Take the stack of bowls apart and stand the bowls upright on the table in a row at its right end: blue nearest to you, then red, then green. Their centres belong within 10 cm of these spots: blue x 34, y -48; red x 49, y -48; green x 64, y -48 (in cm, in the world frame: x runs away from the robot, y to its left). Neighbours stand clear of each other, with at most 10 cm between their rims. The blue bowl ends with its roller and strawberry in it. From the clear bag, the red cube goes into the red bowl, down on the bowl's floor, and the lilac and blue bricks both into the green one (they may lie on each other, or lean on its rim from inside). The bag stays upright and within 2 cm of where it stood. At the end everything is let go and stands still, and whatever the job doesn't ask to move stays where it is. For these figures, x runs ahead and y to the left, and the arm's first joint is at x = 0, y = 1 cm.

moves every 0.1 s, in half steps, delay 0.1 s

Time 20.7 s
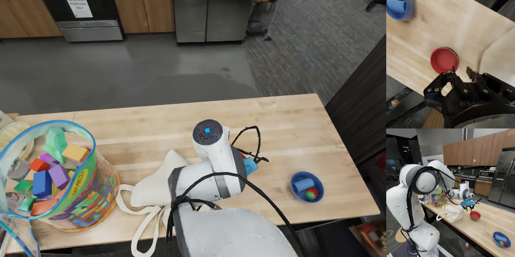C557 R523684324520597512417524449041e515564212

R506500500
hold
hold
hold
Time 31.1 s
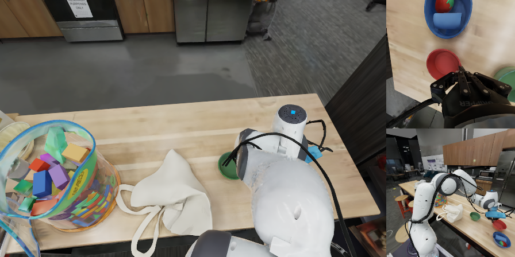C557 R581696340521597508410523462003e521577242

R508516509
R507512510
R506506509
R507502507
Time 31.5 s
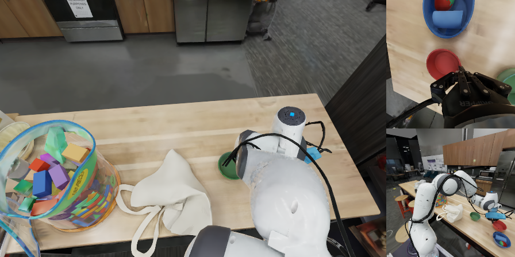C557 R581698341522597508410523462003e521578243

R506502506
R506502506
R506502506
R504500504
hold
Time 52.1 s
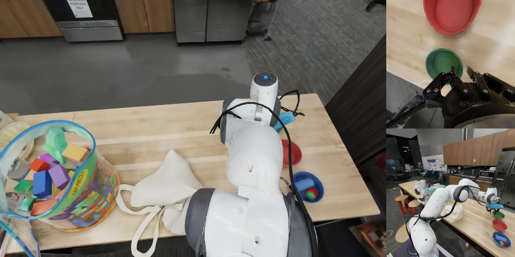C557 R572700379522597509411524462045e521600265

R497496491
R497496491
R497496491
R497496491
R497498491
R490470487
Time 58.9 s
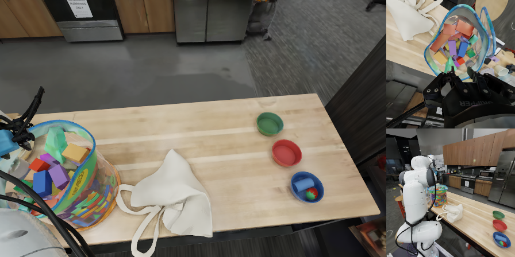C557 R389619310493599512414500449045e483573223

hold
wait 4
R497500503
R510518496501496501500
R523536486501490501500
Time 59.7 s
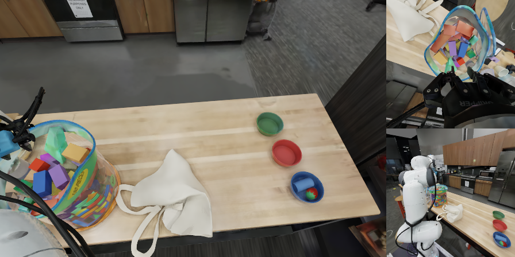C557 R390620309492599512414500448045e485572222

R539556476500484500500
R551568467500482500500
R551564464500482500500
R547566465500484503500
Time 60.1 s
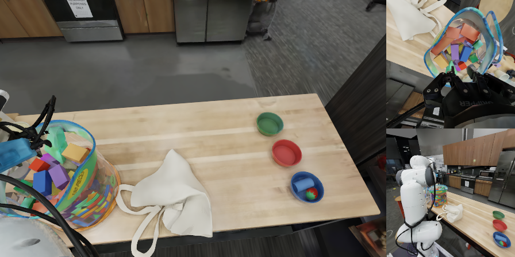C557 R395630306493599512419501442045e490569219

R540562469500486503500
R531558475500488503500
R524550479500492503500
R517536486499494504500
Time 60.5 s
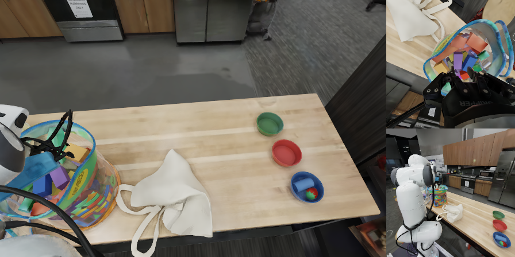C557 R400639303493599512422502438045e494567215

R510528493
R506522497
R501518499
R499516499
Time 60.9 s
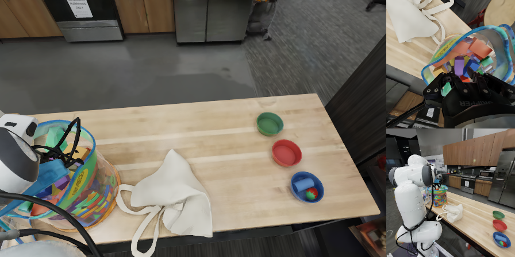C557 R401642302493599512422502437045e495567214

R497516500
R497514500
R497514500
R499508501
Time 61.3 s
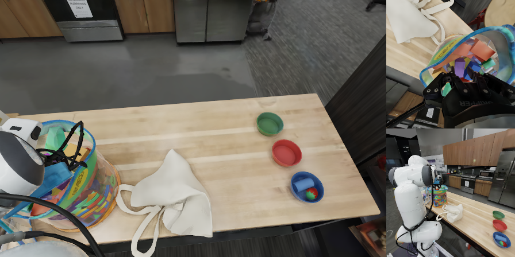C557 R401645302492599512423502437045e495566214

R497502503
R497498503
R496494504
R496494504
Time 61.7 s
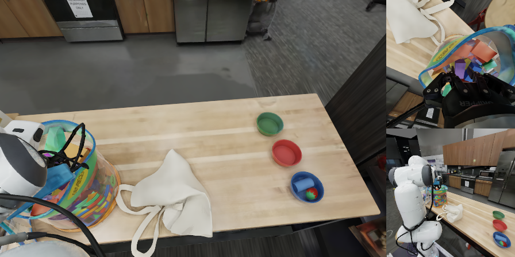C557 R402646302492599512423502437045e495566214

R496494504
R496496501
R494498500
R496498499
hold
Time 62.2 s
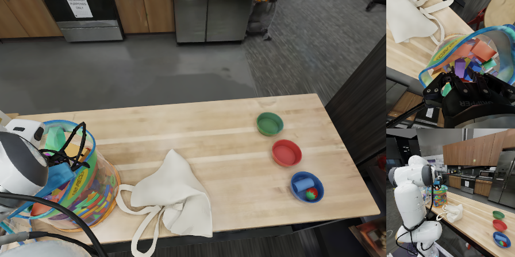C557 R401646302491599512423500437045e496566214

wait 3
R500508503
R500516503
R500526503
R500532503
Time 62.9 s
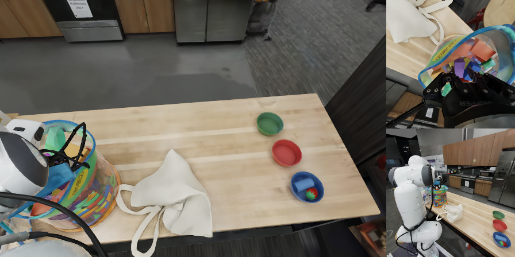C557 R401646302490599511423500437045e496566214

R500536503
R500534503
R497530503
R496530504
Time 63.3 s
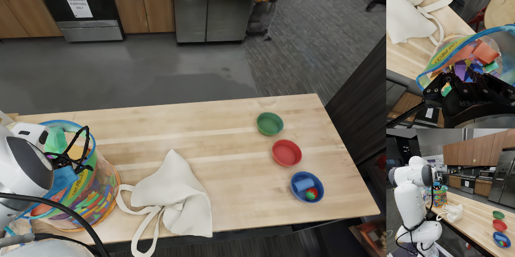C557 R401650301490599511423500437045e496566214

R496530504
R496530504
R496524504
R499518504
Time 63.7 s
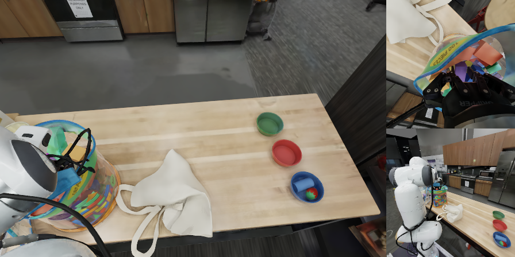C557 R401652301490599512423500437045e495567214

R499514504
R499514504
R499512504
R499512504
R499512504
R500510503
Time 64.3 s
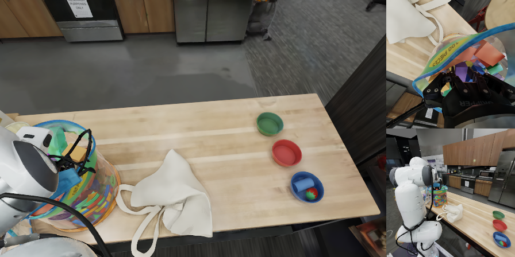C557 R401653302490599512423500437045e495567215

R499506501
hold
hold
hold
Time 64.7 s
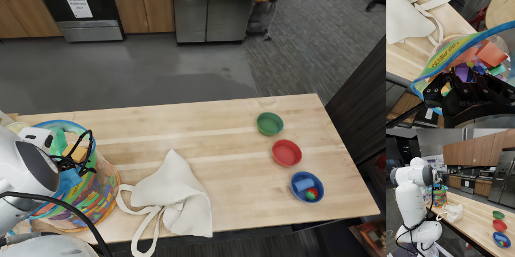C557 R401655302490599511423500437045e494567215

hold
hold
R500496500
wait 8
R500500497500500500460
R501500499500500500460
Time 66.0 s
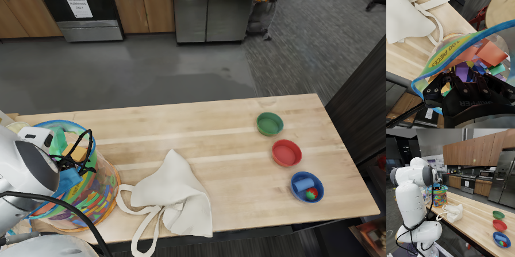C557 R401654302490599511423500437043e494567215

R501500499500500500460
R501500499500500500467
R501500499500500500470
R501500499500500500470
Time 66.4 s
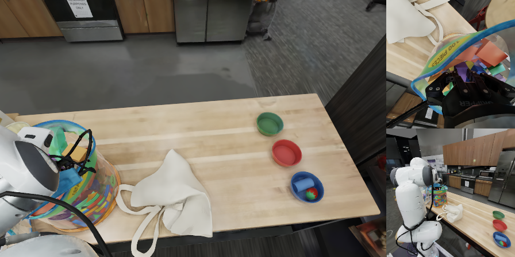C557 R401654302490599511423500437031e495567215

R501500499500500500470
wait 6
R501486499
R501472499
R501446499
R500426500
R499396501
